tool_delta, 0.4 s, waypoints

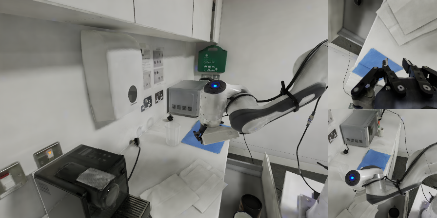R 203 413 669, 10 89 45, -98 17 -11, 40. Camera 563, -1 34 94, 100 2 0

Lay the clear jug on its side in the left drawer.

R321571547508472539499
